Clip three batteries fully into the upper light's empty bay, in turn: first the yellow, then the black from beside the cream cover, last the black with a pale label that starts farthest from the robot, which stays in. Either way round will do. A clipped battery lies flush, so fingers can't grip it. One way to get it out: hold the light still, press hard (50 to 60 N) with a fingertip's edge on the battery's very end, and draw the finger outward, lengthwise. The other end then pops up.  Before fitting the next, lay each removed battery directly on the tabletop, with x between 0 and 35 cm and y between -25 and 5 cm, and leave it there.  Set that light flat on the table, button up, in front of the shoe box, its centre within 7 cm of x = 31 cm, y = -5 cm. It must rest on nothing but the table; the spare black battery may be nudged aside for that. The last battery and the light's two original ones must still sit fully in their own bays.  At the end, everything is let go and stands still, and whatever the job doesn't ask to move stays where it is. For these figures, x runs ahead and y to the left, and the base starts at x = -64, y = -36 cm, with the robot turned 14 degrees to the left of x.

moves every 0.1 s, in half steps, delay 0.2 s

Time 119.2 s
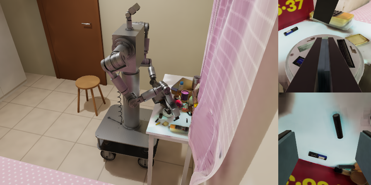C534 R573769561533594509476499597055e489720545 L557768588539529412408500460000e520723709 E500548

R585518509498542500500 L497508505
R566538508500530500500e560452518 L497508505
R533540500500516502500e537470499 L499508502
R511528495 L499508502
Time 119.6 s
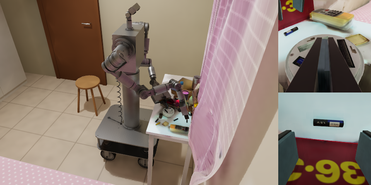C534 R593772563533594497514498599055e506710555 L557768588539529412409500460000e520723709 E500548

R502516500 L497506505
R500506500 L497508505
L499508502
L499508502
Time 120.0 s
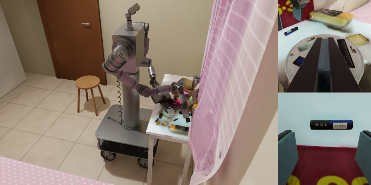C534 R596777563533594495518499598055e510707555 L557768588539529413409500460000e520723709 E500548

L499508502
L499506502
L499506504
L497508505
